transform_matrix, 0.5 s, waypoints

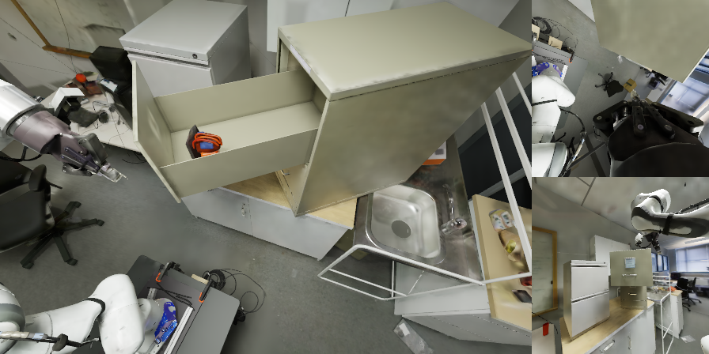R 289 -29 804, 3 -72 -70, 46 -61 65, 0. Camera 158 -443 1224, 51 21 -83, 38 -92 0
matrix: 0.890 0.455 0.032 0.289 0.338 -0.610 -0.716 -0.029 -0.306 0.648 -0.697 0.804; gripper: 0.000

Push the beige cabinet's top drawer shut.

matrix: 0.772 0.581 0.258 0.296 0.500 -0.304 -0.811 -0.002 -0.393 0.755 -0.526 0.768
